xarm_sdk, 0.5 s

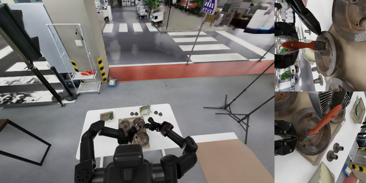R 518 -168 52, 45 55 -70, 77 -64 0, 0. L 508 -107 139, 73 -43 -54, 51 86 1, 22. Camera -67 -39 1278, 69 -4 -73, -5 -100 0
right.set_servo_cartesian([517.5, -168.1, 52.4, 179.9, -45.3, 50.4])
right.set_gripper_position(0)
left.set_servo_cartesian([508.3, -107.3, 138.5, 178.9, 57.5, 148.2])
left.set_gripper_position(199)

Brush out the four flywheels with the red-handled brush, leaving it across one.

right.set_servo_cartesian([517.5, -168.0, 52.6, 179.9, -45.3, 50.4])
left.set_servo_cartesian([476.6, -88.5, 136.9, 178.5, 55.8, 148.0])
left.set_gripper_position(0)
